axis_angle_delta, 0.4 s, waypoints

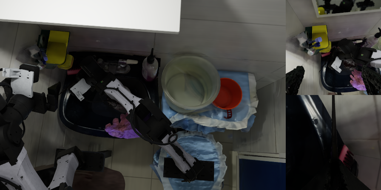R 352 277 141, 15 73 -67, 50 53 69, 12. L 238 271 492, 75 -11 -65, -14 -99 0, 94. Camera 87 -32 1139, 21 2 -98, 8 -100 0

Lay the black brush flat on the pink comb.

right position: 1.0 1.3 0.7; rotation: 0.30 -0.20 0.93 9.2; gripper: 0.0
left position: 0.0 0.0 0.0; rotation: -0.60 -0.52 0.61 0.3
